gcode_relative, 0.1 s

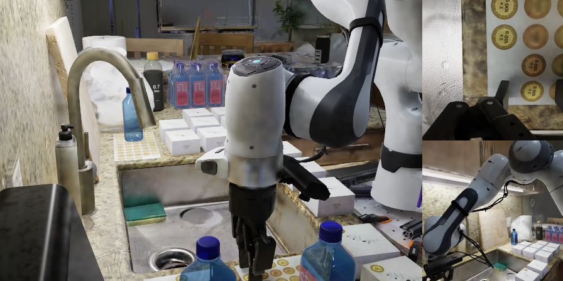R 552 210 15, -1 0 -100, 15 99 0, 40. Camera 875 772 459, -39 -87 -32, -91 41 0

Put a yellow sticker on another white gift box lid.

G91 G1 X0.0 Y0.0 Z0.0 A0.0 B0.0 C0.0 S37.3
